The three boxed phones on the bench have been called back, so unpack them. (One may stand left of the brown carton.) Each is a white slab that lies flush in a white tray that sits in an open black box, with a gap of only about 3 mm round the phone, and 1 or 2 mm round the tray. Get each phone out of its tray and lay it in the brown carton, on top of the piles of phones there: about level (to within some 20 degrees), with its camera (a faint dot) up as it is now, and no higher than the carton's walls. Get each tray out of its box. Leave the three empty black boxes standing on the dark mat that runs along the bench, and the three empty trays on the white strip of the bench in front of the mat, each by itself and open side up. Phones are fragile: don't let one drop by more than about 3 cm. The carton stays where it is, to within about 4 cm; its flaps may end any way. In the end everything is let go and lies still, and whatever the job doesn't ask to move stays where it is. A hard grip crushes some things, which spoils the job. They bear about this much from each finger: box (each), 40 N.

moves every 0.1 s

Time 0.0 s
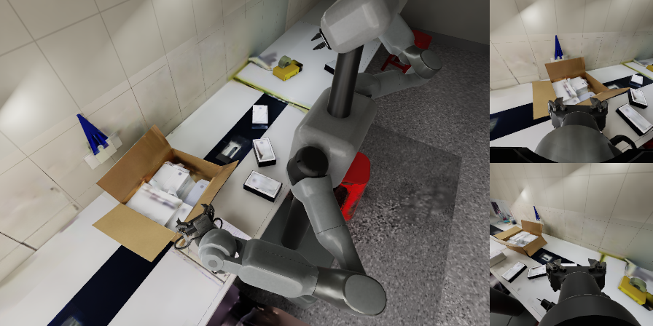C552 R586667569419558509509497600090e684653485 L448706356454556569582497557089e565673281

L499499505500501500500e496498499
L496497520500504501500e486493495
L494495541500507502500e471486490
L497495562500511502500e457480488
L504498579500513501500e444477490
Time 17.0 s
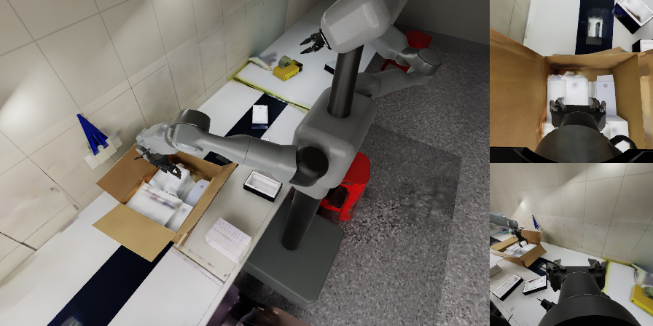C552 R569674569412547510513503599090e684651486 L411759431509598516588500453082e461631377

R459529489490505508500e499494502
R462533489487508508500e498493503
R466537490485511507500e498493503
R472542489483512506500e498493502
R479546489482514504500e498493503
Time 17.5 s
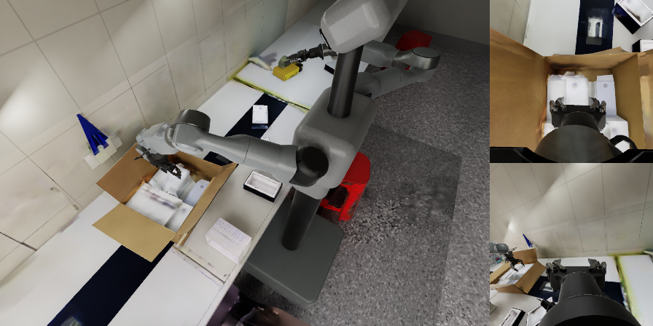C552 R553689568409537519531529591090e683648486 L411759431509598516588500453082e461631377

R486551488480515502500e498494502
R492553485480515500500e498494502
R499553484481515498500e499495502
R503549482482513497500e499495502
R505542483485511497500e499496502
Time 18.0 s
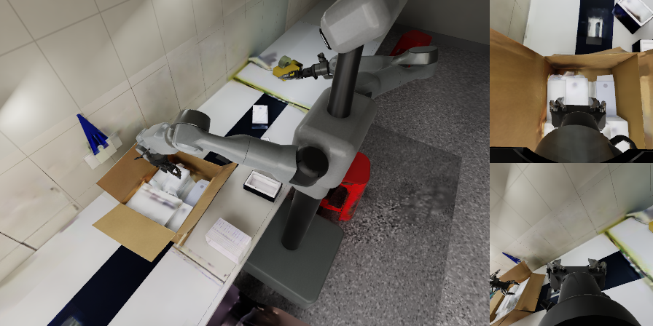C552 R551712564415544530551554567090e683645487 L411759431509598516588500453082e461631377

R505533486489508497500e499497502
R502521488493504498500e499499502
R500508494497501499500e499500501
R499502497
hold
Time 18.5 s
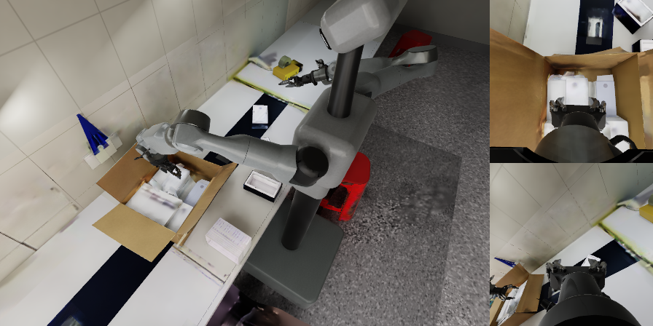C552 R553721560419550531558559557090e682645488 L411759431509598516588500453082e461631377

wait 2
R498502502e498501504
R493508508499502499500e494504513
R486517517498505498500e488508525
R478526522498507497500e481512537
R472534524497508495500e472514546
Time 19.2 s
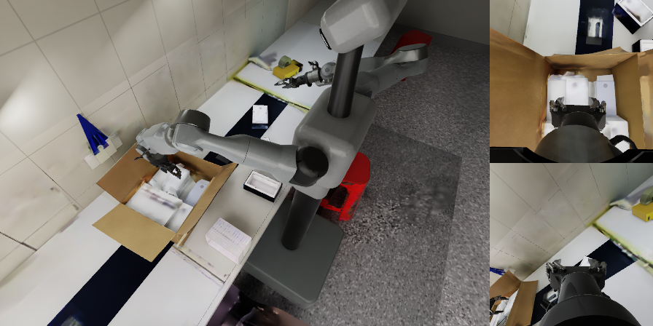C552 R548729568425554538565558549090e676648499 L411759431509598516588500453082e461631377

R466542523496509493500e463516553
R463548521496510491500e453517557
R461552515495511488500e443517557
R462554508495511486500e434515555
R463551500496511485500e427513550
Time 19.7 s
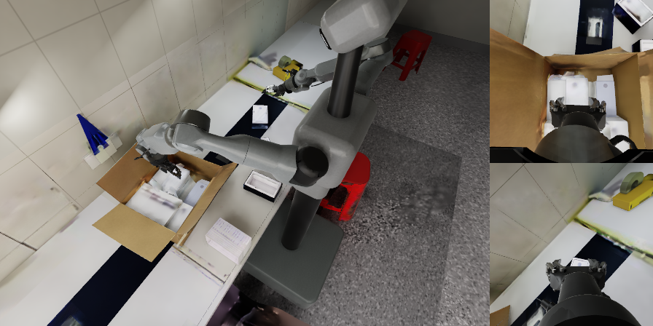C552 R534754580448570549586545526090e652655524 L411759431509598516588500453082e461631377

R469550492496511483500e422512542
R474543485497510482500e418507535
R478531484499510482500e418503526
R481521480500510483500e421501518
R486515477501509484500e427499510
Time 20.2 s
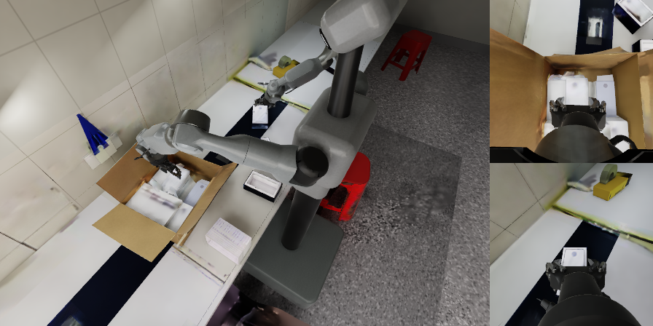C552 R528773573486584553599515502090e616658539 L411759431509598516588500453082e461631377

R489509478501507486500e436498504
R492504481501505488500e448497500
R494500486502504492500e461497498
R495499492502503496500e476498498
R497499497e489499499
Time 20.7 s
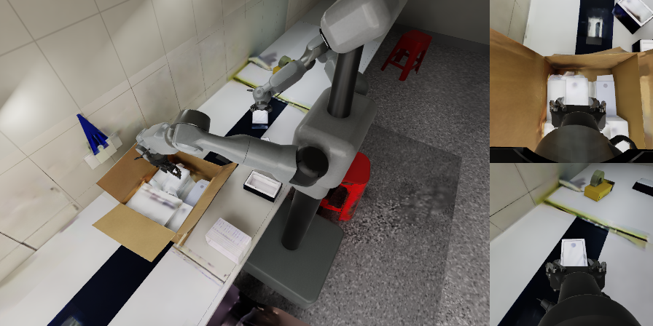C552 R526775566504584554600500493090e595657540 L411759431509598516588500453082e461631377

R498499501
R500499502
R500499502
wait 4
R500503501500499500484
R500505502500499500484
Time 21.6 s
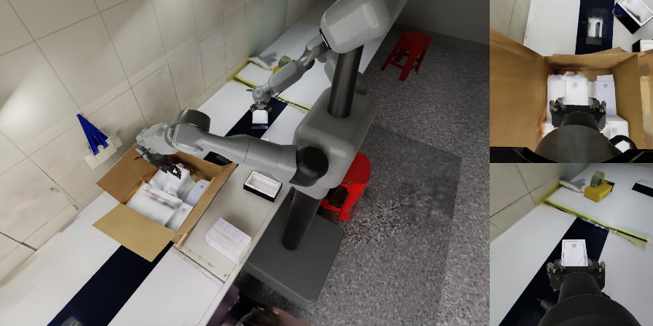C552 R526775566504584555600500493082e594658540 L411759431509598516588500453082e461631377

R500509501500499500488
R500511500e505517500
R501509499e507519500
R503509499
R503508501
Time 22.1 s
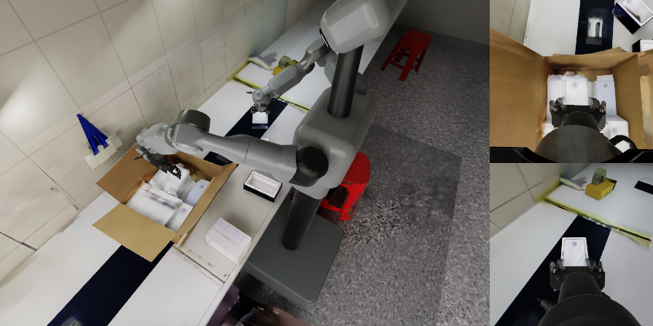C552 R526779566504584555600499494074e595663540 L411759431509598516588500453082e461631377

R501506501
R500506500
R499506499e503512499
R499506500e504513499
R501505499
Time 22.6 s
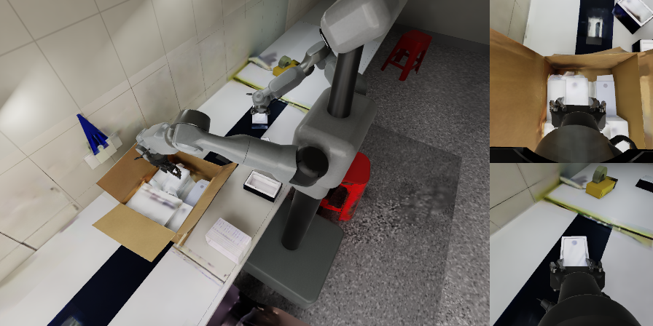C552 R525781566504583555600500494074e596666539 L411759431509598516588500453082e461631377

R502502500
R502502500
R502501500
R502501500
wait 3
R501501500500501499485
R501501500500501499485
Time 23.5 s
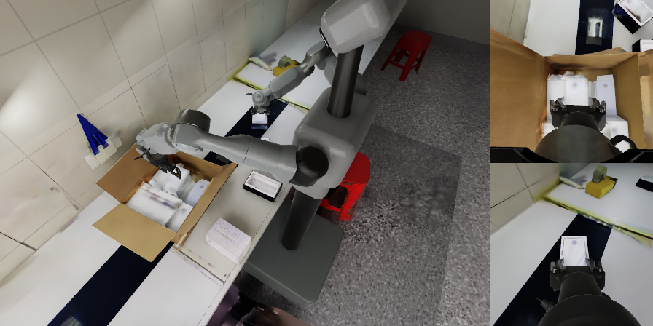C552 R526781567504583555600499493072e596666539 L411759431509598516588500453082e461631377

R500501500500500500487
R500501500500500500487
R500500499500500500487
R500496499
R500491500
R500482500
R497475502
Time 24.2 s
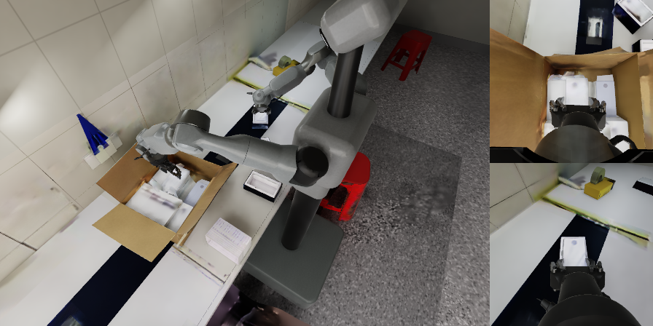C552 R527778566506584554600498493072e597665540 L411759431509598516588500453082e461631377

R495481503
R494490503
R496495502
R496495501
R496495501
R495495502
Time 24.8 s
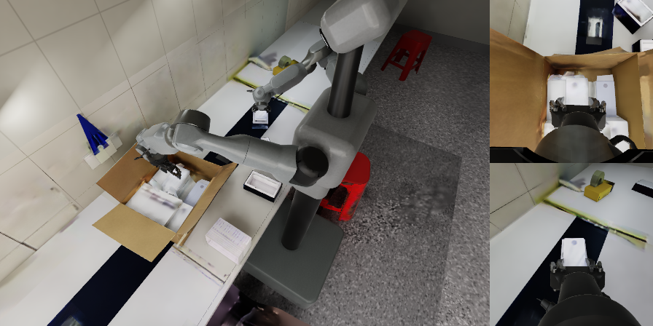C552 R527775566505584555600498493072e598663540 L411759431509598516588500453082e461631377

R496497502
R498498501
hold
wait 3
R492496501501495501490e500497500
R471487500504481502490e500490501
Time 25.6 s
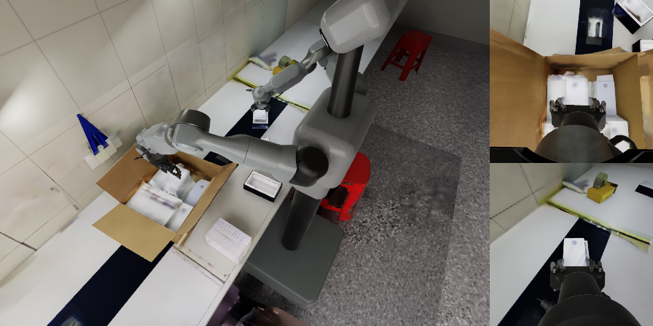C552 R523773567500583556600500501072e598661540 L411759431509598516588500453082e461631377

R447476491507465503490e499480501
R433470471509452504490e499472501
R436470445508444502490e502466500
R456478422505442497490e504464499
R483487413503446493490e506465498
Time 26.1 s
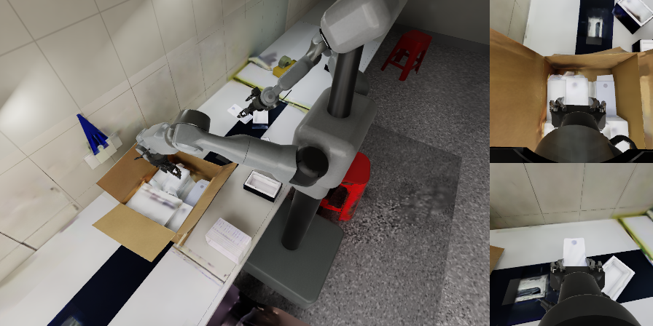C552 R493761541449577540559497581072e599648540 L411759431509598516588500453082e461631377

R507496418502455491490e507469497
R521501434501466490490e507476497
R519502460500480493490e505485498
R508500485500493498490e503493499
R503500498
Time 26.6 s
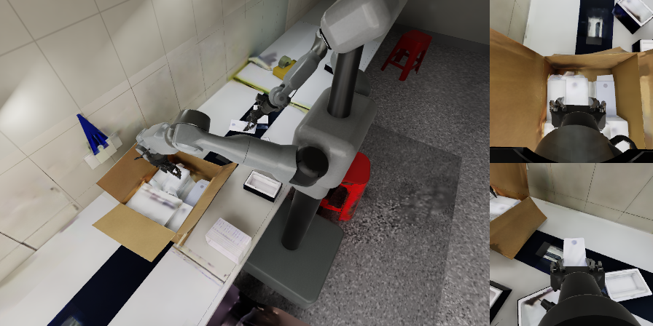C552 R499761518446582518519492598072e601639539 L411759431509598516588500453082e461631377

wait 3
R498500498500499500490e499499500
R490498495499496501490e495497499
R480495491498492503490e490494498
R470491489499489505490e484490497
R465488485499485505490e479488496
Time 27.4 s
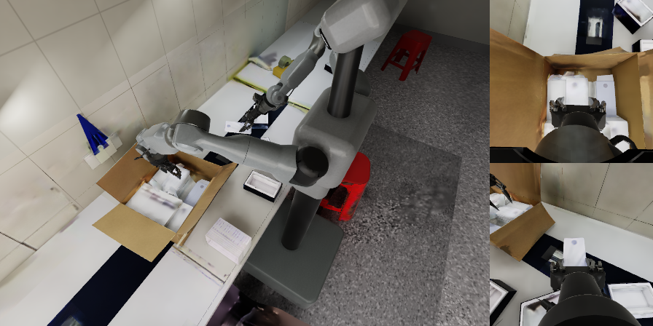C552 R490759513440579508506495600072e597636538 L411759431509598516588500453082e461631377

R462486479499482505490e475485494
R461484478500480505490e472483492
R464483473500477504490e470482490
R468482472500476503490e469480488
R474482472501475501490e469479486
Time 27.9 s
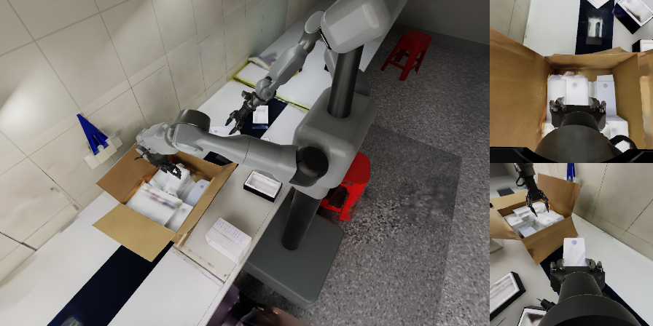C552 R474750498437575480467498594072e584628534 L411759431509598516588500453082e461631377

R481484473502474500490e470479484
R488485475503474499490e471479483
R495487480504476497490e473480482
R500488484505478496490e476481482
R503489489505480495490e478483482
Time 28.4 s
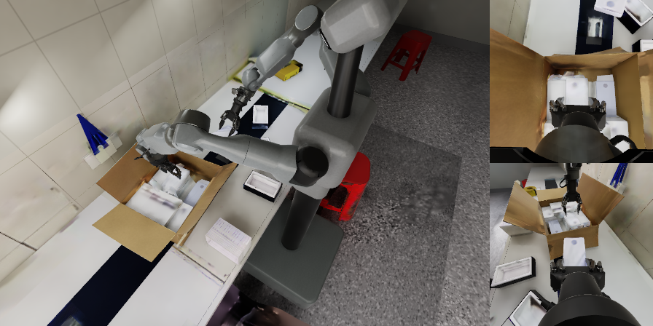C552 R472744486455579458430497571072e572619527 L411759431509598516588500453082e461631377

R505491493504482495490e481486484
R505493497504486496490e484489486
R505495499504490496490e488491489
R503497499502494498490e492495493
R499498501e496498497
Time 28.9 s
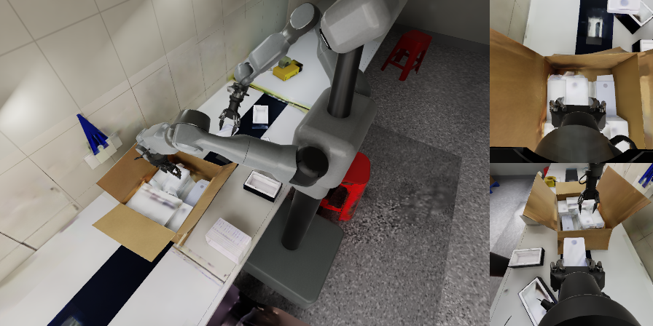C552 R475741484468583455417499556072e566615521 L411759431509598516588500453082e461631377

hold
hold
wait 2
L510497510504500498500e500497496
L534486535511499494500e501491487
L562469562519499489500e503484479
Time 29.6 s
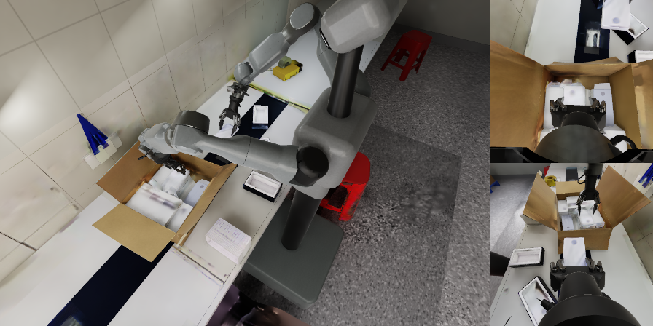C552 R475741484468583455417499556072e566614521 L420756440514595527589499455082e461629374

L579452576523500487500e504481475
L577448566521501488500e505482475
L555460543514501491500e504488483
L525483517505501496500e502495493
L506497503
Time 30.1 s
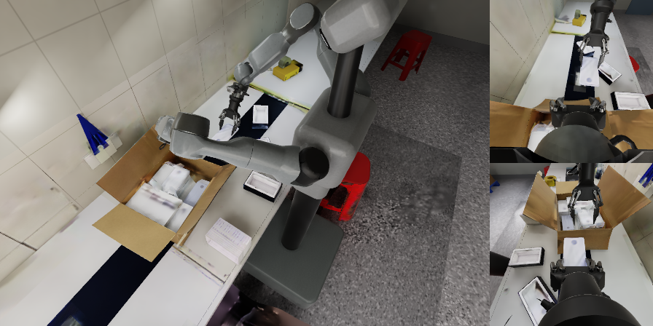C552 R475741484468583455417499556072e566614521 L446738463528583548589497454082e462623366

hold
hold
hold
L522497519503503500500e501499507
L568493551507510500500e502496523
L587491556507513499500e503495529
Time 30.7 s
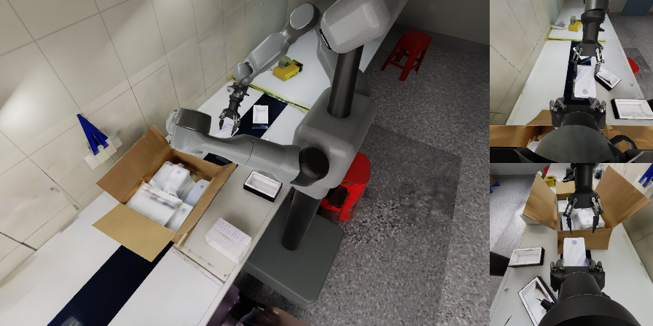C552 R475741484468583455417499556072e566614521 L461736475531580551585501448082e463622369

L556495528503509498500e502498517
L513501504
L499502499
hold
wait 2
L500503501
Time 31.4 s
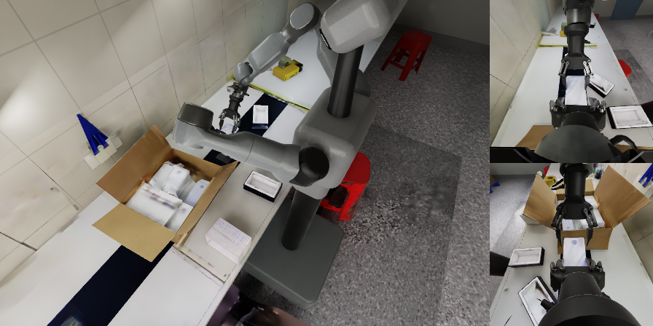C552 R475741484468583455417499556072e566614521 L470736478535579551583500444082e463622373

L501505503
L502505504
L502504504
L502503504
L503503504
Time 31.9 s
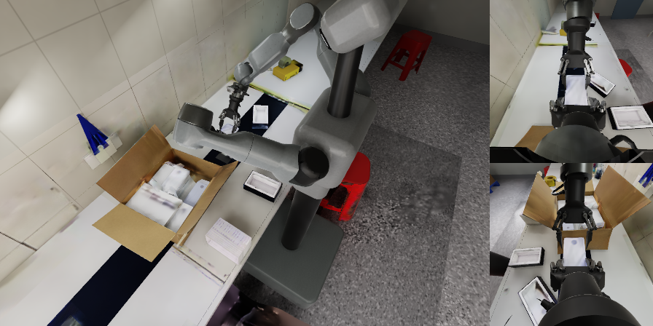C552 R475741484468583455417499556072e566614521 L470739479534579550583500444082e463623375

L502503504
L502503504
L502503504
L503503505
L503503505
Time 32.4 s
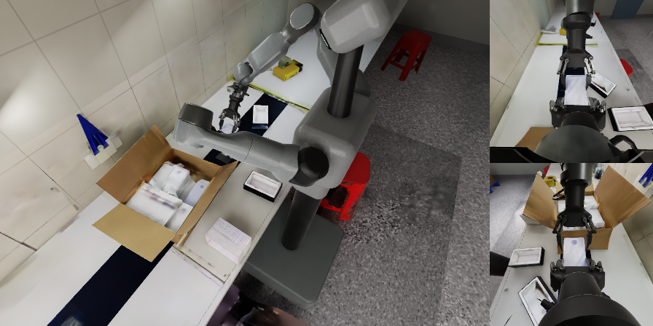C552 R475741484468583455417499556072e566614521 L471741481534579550583500444082e463624377

L502503504
L502503504
L502503504
L502502504
L501500503
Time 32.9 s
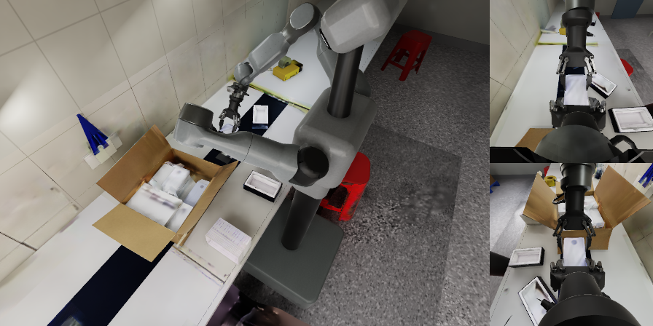C552 R475741484468583455417499556072e566614521 L472742481534579550583500444082e463625378

L501499503
L501499502501500500475
L501499502501500500475
L501500501500500500483
L501500500500500500487
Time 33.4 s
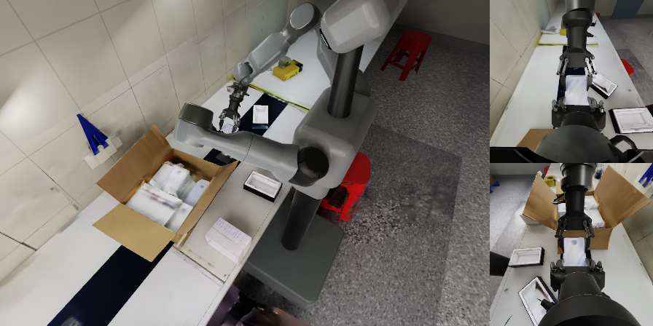C552 R475741484468583455417499556072e566614521 L472742482534579551583500444072e463625378

L501500500500500500486
L501500500500500500486
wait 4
R500500499500500500514
R500500499500500500512
R500500500500500500509
hold
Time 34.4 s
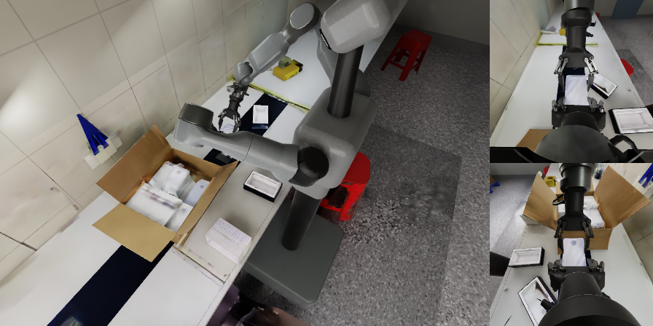C552 R475741484468583455417499556083e566614521 L472742482534579551583500444072e463625378

hold
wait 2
R503494503
R505487507
R507480512
R509477515
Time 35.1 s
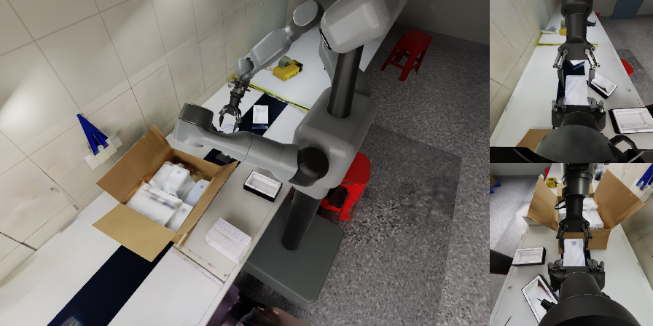C552 R477735486469583454417499555083e569611521 L472742482534579551583500444072e463625378

R509474517
R509473517
R506484511
R503495505
R503501501
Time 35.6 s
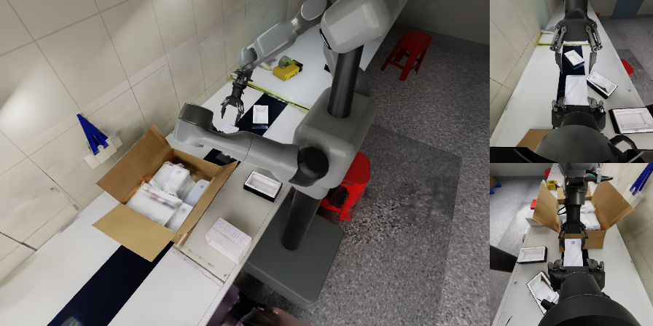C552 R479727491468583455417499556083e576607521 L472742482534579551583500444072e463625378

R502501501
R502501501
hold
hold
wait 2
L498498503501501500490e499503498
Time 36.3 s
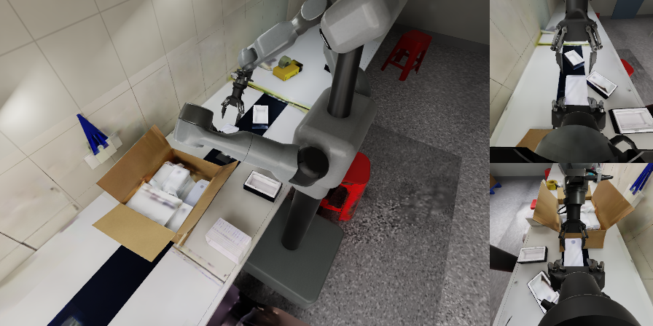C552 R480727491468583455417499556083e576608522 L472742482535579551582500443072e462627377

L493494508504502499490e495513493
L482491512507503498490e490527486
L466490509509503498490e488539479
L448492501509502499490e488547472
L431499483508499500490e491553467
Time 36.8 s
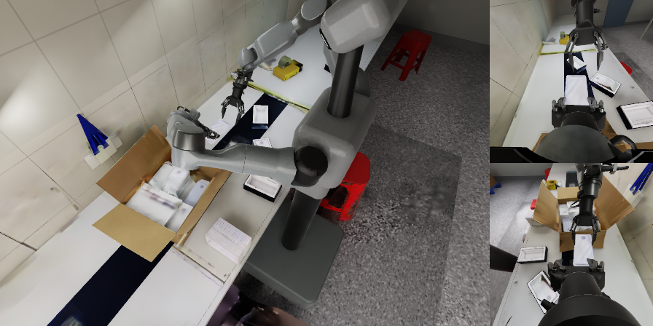C552 R480727491468583455417499556083e576608522 L457738484540572557578506437072e458642368

L417510461505495501490e496554462
L411523437500492501490e501552460
L414532417496490501490e505547461
L425536404493489500490e508539462
L443535404492489499490e510530467
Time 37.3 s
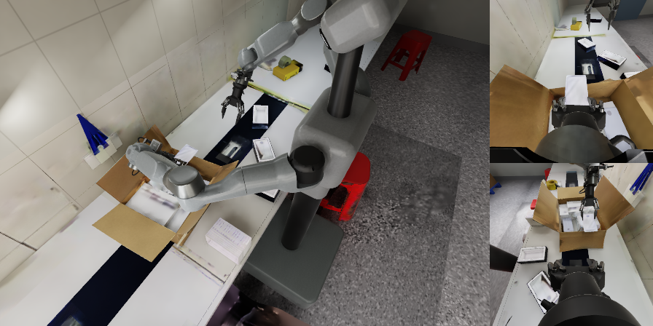C552 R480727491468583455417499556083e576608522 L417752446531576556585504447072e459665350

L462529420493491498490e509522474
L480517449495494499490e506513485
L492506481498497500490e503505494
hold
L502500502
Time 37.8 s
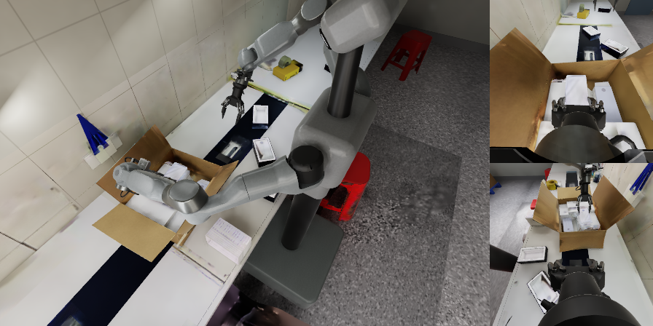C552 R480727491468583455417499556083e576608522 L409758428528579554588501453072e461670343

L502501501
L501501501
hold
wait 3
L500505500
L500510500
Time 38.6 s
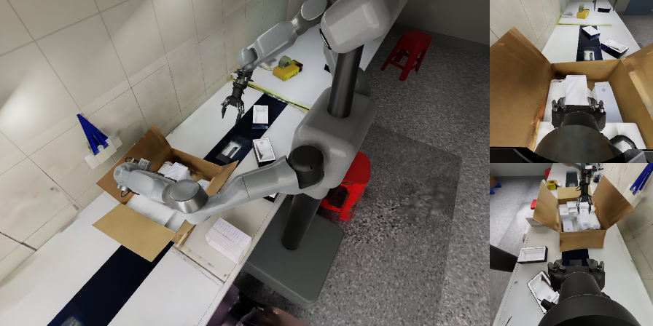C552 R480727491468583455417499556083e576608522 L409759428528579554588500453072e461670344

L500510500
L500509500e497493507
L499508500e496490508
L499509496
L498507498
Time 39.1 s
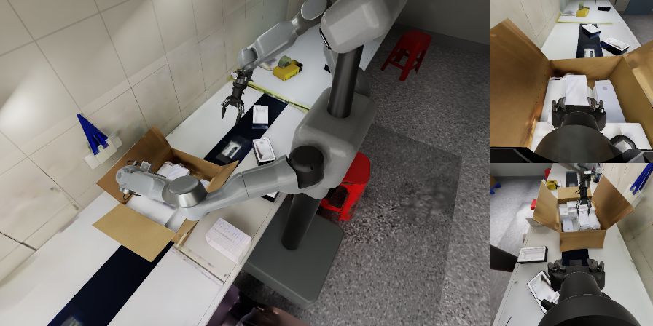C552 R480727491468583455417499556083e576608522 L409764428529579554588500453072e460669346

L499503500
Le499496503
L500500500501500500514e499496503
L499500499500500500511
L499500500500500500509
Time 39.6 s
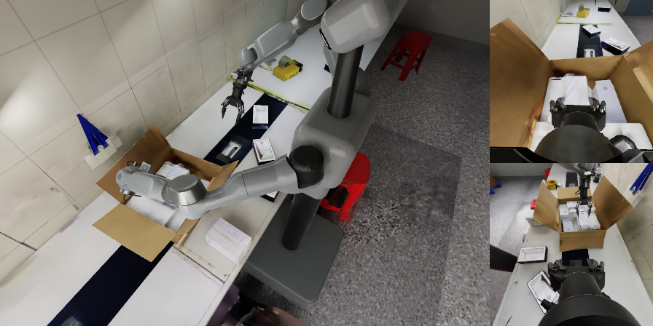C552 R480727491468583455417499556083e576608522 L409764428529579555588501453081e460668346

hold
hold
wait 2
L500495500
L500488500
L500484500
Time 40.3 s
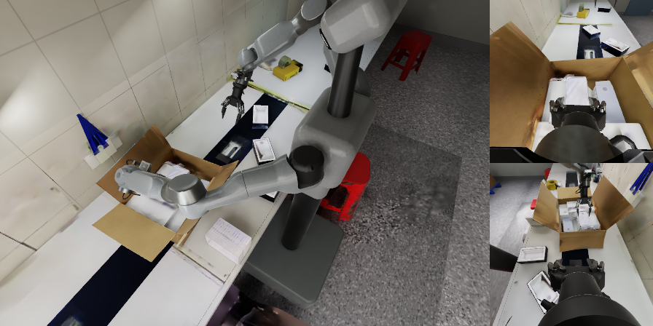C552 R480727491468583455417499556083e576608522 L409761428529579554588501453082e460667346

L500488500
L501490500e498486500
L501489499e498483500
L500493497
L501498499
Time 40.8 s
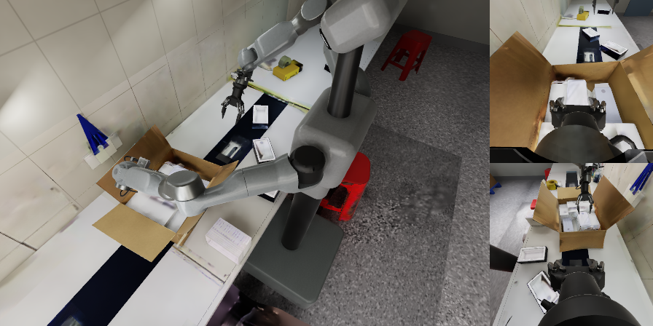C552 R480727491468583455417499556083e576608522 L409756428529579554588501453082e459662345

hold
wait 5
R501503500501499500500e498501500
R506513502502495500500e497506503
R513526503502490501500e495514507
R521538503502486502500e495522512
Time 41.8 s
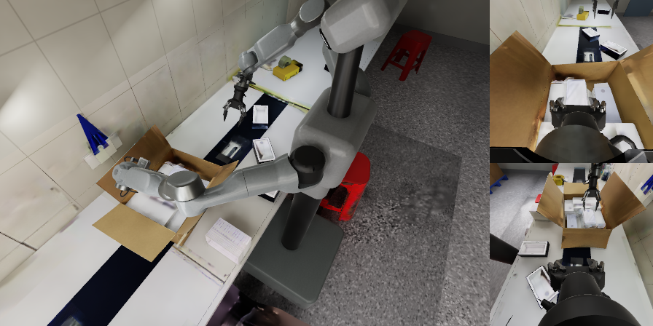C552 R484734492472584454411496546083e575611523 L409757428529579554588501453082e459662345

R531547504502482501500e495528514
R539554503501480500500e495532515
R547556502500479499500e496535515
R555556500498478498500e498535514
R559552499497478497500e499534513
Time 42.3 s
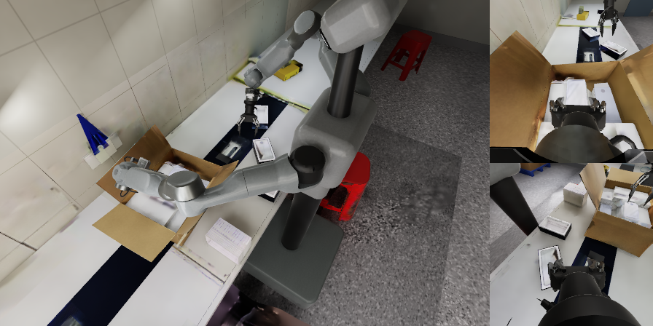C552 R507760492492585448400495507083e573626530 L409757428529579554588501453082e459662345

R560546499497480497500e501531511
R554537498497483497500e502526509
R542528499498488497500e502520506
R525516500498493498500e501513504
R509506500e500506502
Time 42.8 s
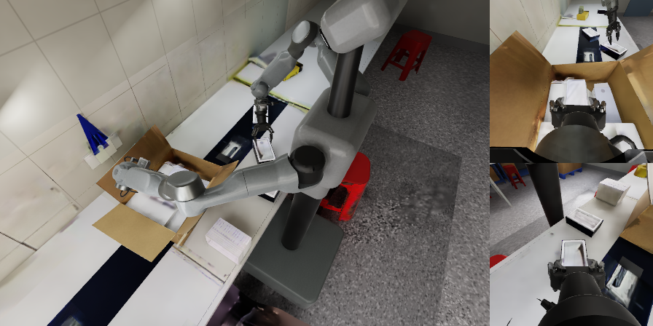C552 R528774492509583444402499483083e574636533 L409757428529579554588501453082e459662345

R501502501
hold
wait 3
R499503497500500500491
R499506495500500500491
R500510496500500500494
